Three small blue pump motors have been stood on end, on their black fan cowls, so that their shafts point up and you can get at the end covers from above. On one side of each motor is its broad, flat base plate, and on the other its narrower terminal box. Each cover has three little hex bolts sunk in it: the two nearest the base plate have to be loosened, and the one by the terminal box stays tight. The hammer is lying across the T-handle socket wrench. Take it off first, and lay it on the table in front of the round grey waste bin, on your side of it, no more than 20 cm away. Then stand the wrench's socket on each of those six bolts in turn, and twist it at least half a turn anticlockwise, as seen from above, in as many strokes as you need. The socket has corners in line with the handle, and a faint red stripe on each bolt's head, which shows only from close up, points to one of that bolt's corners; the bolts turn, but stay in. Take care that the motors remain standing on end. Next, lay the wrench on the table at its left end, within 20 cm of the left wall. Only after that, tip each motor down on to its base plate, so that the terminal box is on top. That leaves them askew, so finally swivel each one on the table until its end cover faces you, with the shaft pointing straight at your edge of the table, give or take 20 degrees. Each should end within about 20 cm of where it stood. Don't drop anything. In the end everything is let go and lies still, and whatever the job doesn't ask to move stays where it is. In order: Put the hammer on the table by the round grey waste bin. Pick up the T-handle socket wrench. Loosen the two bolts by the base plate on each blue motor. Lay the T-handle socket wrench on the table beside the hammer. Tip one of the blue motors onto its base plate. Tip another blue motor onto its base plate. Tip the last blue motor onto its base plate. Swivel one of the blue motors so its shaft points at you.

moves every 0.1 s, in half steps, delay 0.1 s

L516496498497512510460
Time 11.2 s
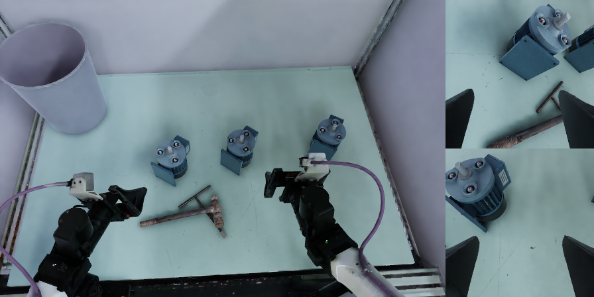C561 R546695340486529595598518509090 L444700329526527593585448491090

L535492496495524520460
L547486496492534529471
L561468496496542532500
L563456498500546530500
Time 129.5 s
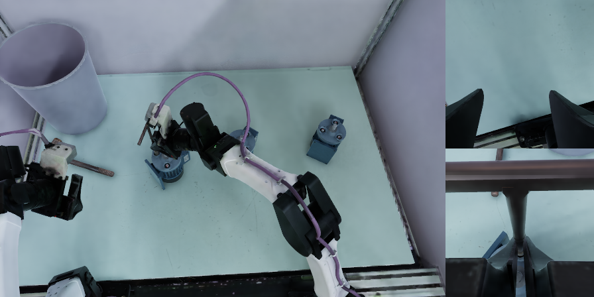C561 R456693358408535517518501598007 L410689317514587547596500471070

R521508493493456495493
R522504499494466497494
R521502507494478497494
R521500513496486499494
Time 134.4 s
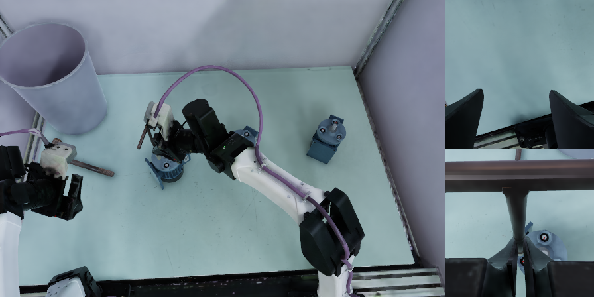C561 R460679348410539521524502597007 L410689317514587547596500471070

R504474547504546501494
R505470553506554503494
R503464555508560503494
R501464557507564505494
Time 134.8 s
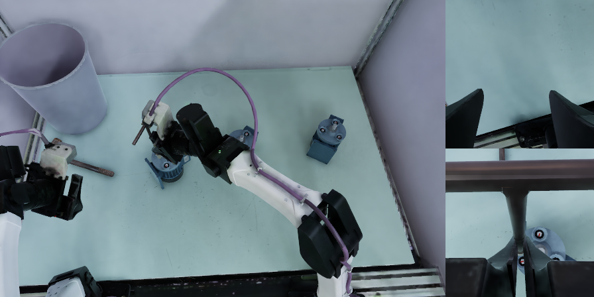C561 R460681351417543536541503591007 L410689317514587547596500471070

R499464556509566505494
R500464561511566506494
R500462564511568506494
R501460567513568508494
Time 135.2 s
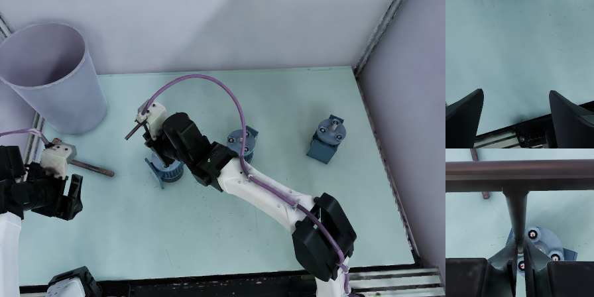C561 R458682354429545555562501579007 L410689317514587547596500471070

R504458565513570508494
R500450559514568514494
R497442556517566520494
R503460541517558522494
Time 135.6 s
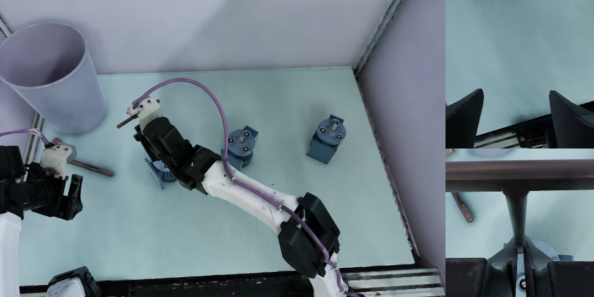C561 R454680359445540573580500560007 L410689317514587547596500471070

R509476527517552522494
R518496518514540518494
R522514513511532511494
R527526510506524503494
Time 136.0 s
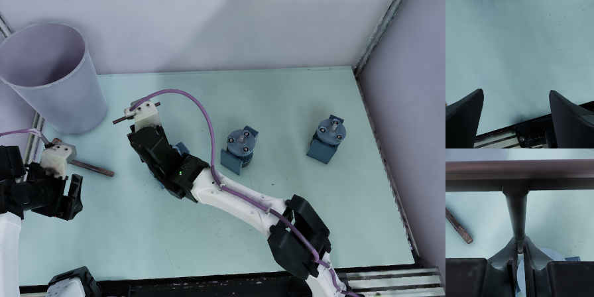C561 R454682359454535582588503548007 L410689317514587547596500471070

R527518512504520501494
R520508515506516501494
R516506514506514501494
R514506514504514499494
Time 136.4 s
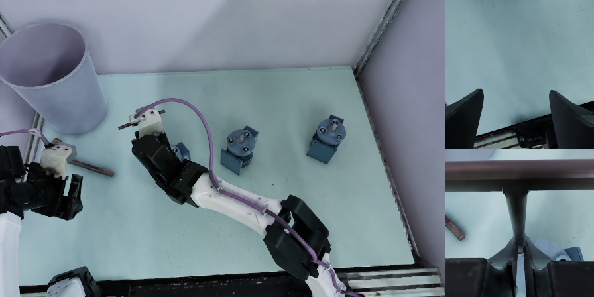C561 R455687359458536583589502545007 L410689317514587547596500471070

R514508514504512499494
R513510512504512499494
R513510512504512497494
R515512512503512496494
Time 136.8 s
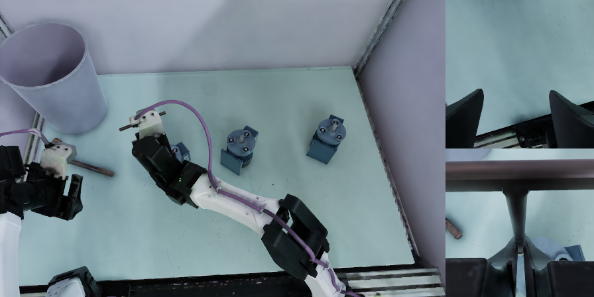C561 R456689359458537583590502544007 L410689317514587547596500471070

R515510512503512496494
R515504512504512499494
R515498512504512499494
R517496512504510499494
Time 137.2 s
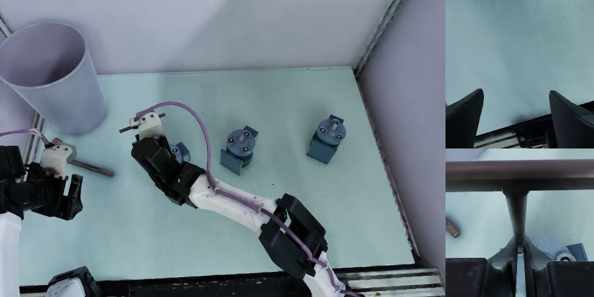C561 R455691359459538583590501544007 L410689317514587547596500471070

R515496512504510499494
R515496512504510499494
R515496510504510499494
R511496509504508501494
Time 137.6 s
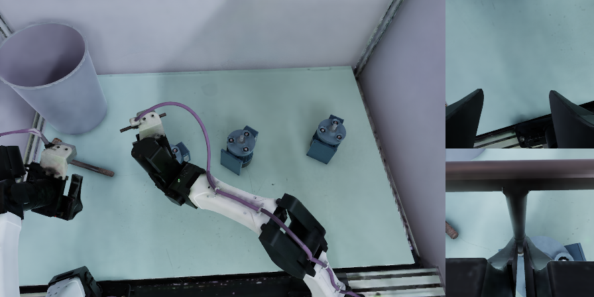C561 R456690360461538584591500542007 L410689317514587547596500471070

R507498507502506500494
R503498504
hold
hold
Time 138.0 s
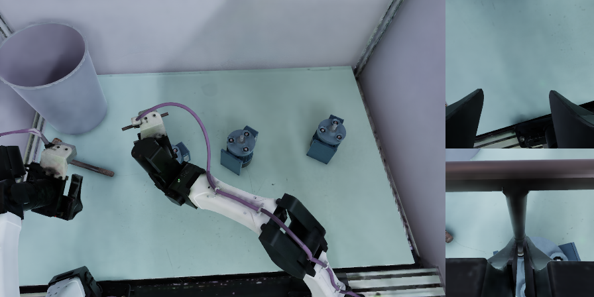C561 R457690361464537585592499539007 L410689317514587547596500471070

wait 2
R498504500
R496508499
R496512499500498498494
R498518500
R500520500499498496493
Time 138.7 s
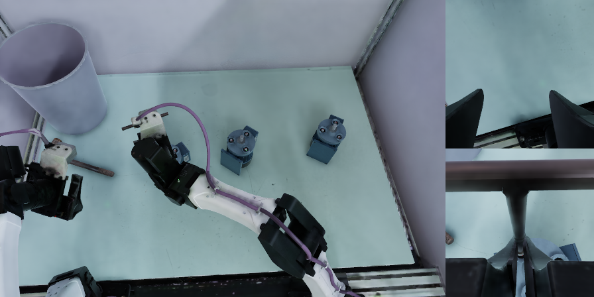C561 R457691361464537586592500539007 L410689317514587547596500471070

R500520498
R498518498497498496494
R498518498
R498522498497498496494
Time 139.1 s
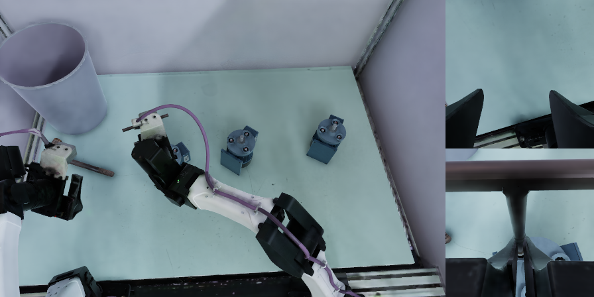C561 R457692361464537586592499539007 L410689317514587547596500471070

R498524498497498494494
R498528498495498493494
R500500500500500500494
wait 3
R500494500
R500486498502500502494
R500486498
R500486498
R502486500
R500486500
R502486500
R500486500
R500486500
R502486500
R500488500
R500488500
R500488498
R500488500
R500488500
R500488500
R502488500
R500488500
R502490500
R500492500
R500496500
hold
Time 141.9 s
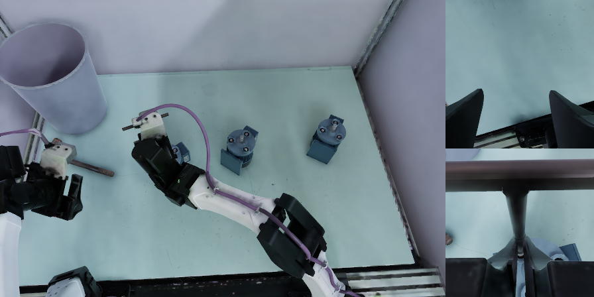C561 R457690361464536586592500539007 L410689317514587547596500471070

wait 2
R502502498
R503502496
R503502496
hold
R503502496
R503504496
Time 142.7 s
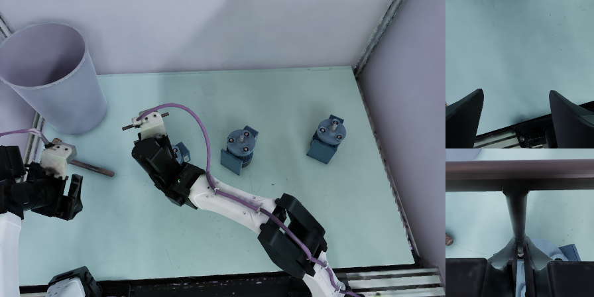C561 R457690361464536586592500539007 L410689317514587547596500471070

R502504498
R500504498
hold
hold
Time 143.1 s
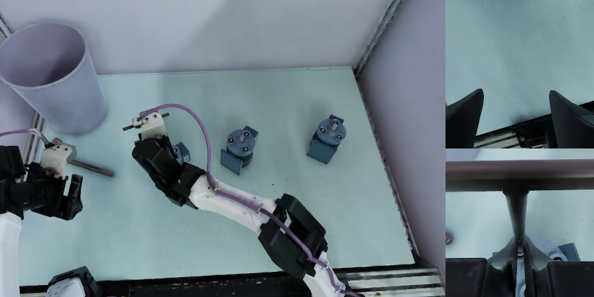C561 R457691361464536586592500539007 L410689317514587547596500471070

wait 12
R498506500
R498510500
R498512500498500498494
R498516502
R498520502
R498524502497500496494
R498528502
R498532502497500494494
R498536502497500494494
R497540504495500493494
R497544504495500493494
R497548504495500491494
R497550504495500491494
R497554504493500491494
R496558503493500491494
R497562504493500489494
R497562504493500489494
R497562504493500489494
R497560504493500489494
R497560504493500489494
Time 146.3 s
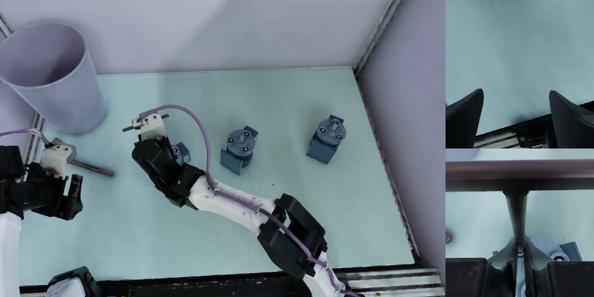C561 R457692361464537586592499539007 L410689317514587547596500471070

R497554504493500491494
R498544500493500491493
R500500500500500500493
hold
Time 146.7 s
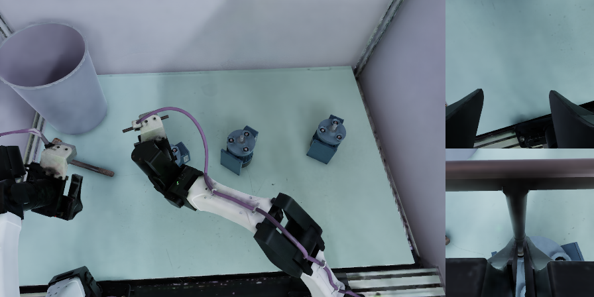C561 R457693361465536587593499538007 L410689317514587547596500471070

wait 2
R504522497495498493493
R509544491491498489493
R509514495495488491493
R506484497499480496493
R505486495501468496493
R501486492501456496493
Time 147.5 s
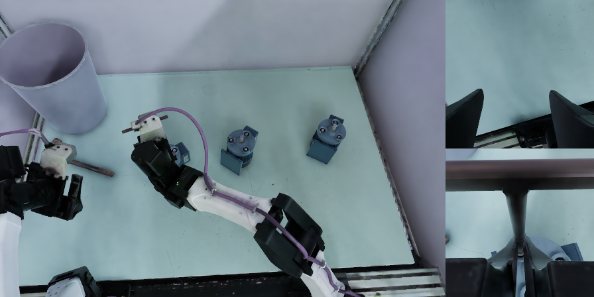C561 R457693361463536586591497541007 L410689317514587547596500471070

R501486490498446498493
R504488488498440498493
R504482486500438500493
R502478484502438500493
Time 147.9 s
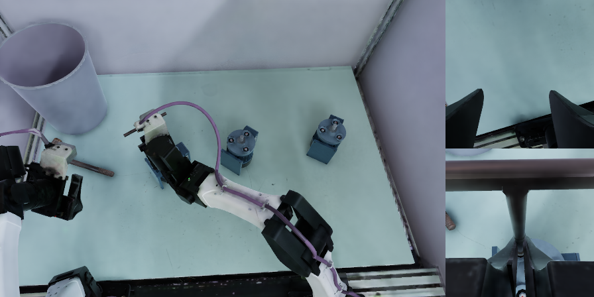C561 R456693361443536574579499561007 L410689317514587547596500471070

R500482484502438498494
R498488486501436496494
R500498486498436498494
R502508484496436497494
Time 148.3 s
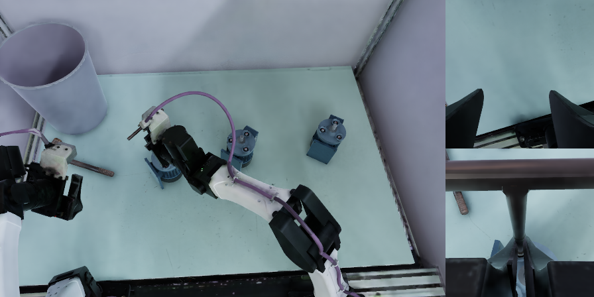C561 R456693360426536557561499579007 L410689317514587547596500471070

R504508482496436497494
R505510480497436496493
R509510481495438495493
R513510479493438495494
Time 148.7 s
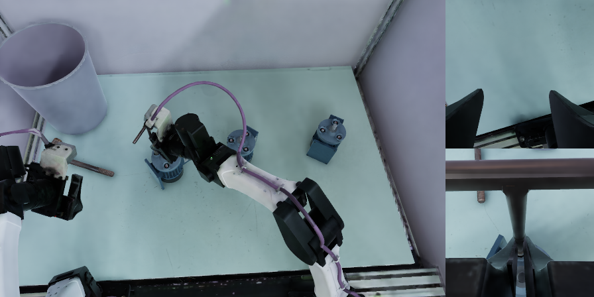C561 R456693359413536535538500593007 L410689317514587547596500471070

R515512478492438497494
R520512474490438497493
R524512473488438496493
R526514469486438496494
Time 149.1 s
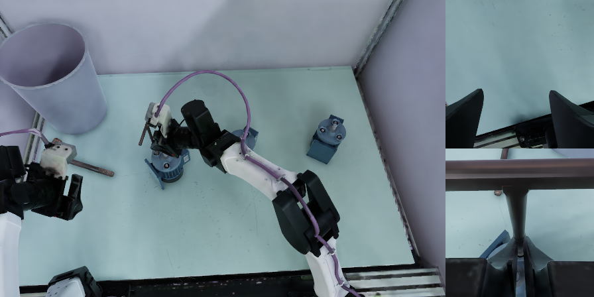C561 R456693358407535512512500599007 L410689317514587547596500471070

R530512470484440496494
R532510472482444498494
R529506480484454498494
R528502488486464498494
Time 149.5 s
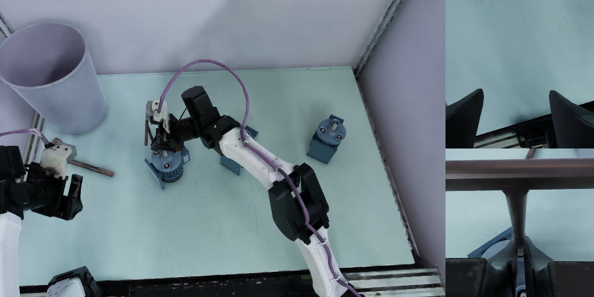C561 R456693357407535488488501599007 L410689317514587547596500471070

R525498495488478498494
R522494503492486501494
R518490502494502501493
R514484500496514503494
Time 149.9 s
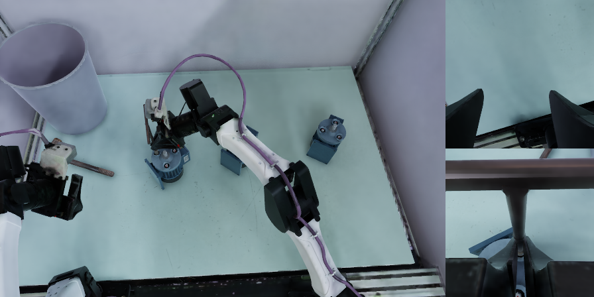C561 R456693357408535481480502598007 L410689317514587547596500471070

R516460498501516506493
R517436496505514507493
R517412494507508507494
R520388488509504511494
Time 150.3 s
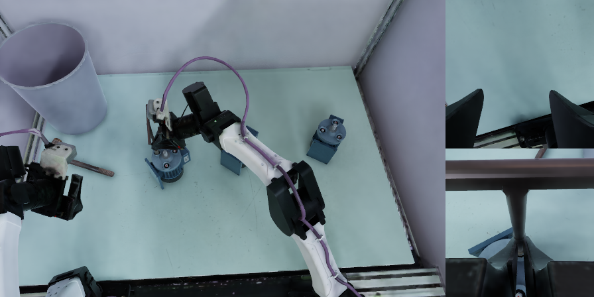C561 R456693358407533487486500599007 L410689317514587547596500471070

R524390473507508507494
R525398461504512503493
R524416457502516500494
R516434468502512502494
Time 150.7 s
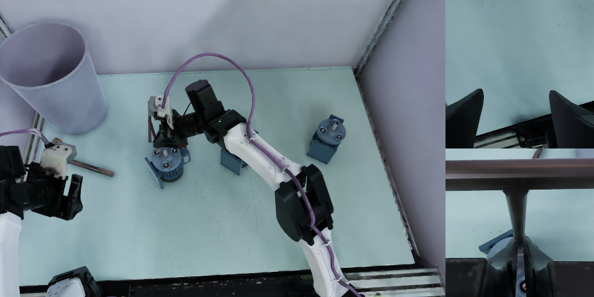C561 R459685356407535493492500600007 L410689317514587547596500471070

R510450471500510502494
R506456472500508502494
R508458471500508500494
R508448469502508502494
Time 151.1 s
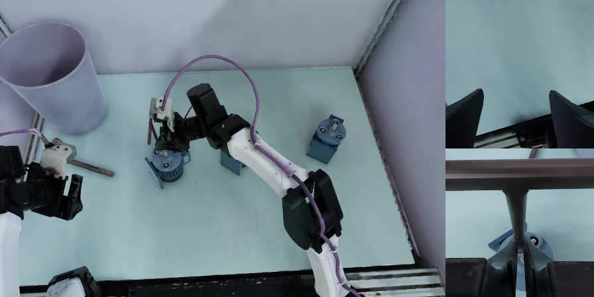C561 R460685353407538498498501600007 L410689317514587547596500471070

R509448465500508500494
R508448467500508502494
R507446475501504504493
R509446481503502506494
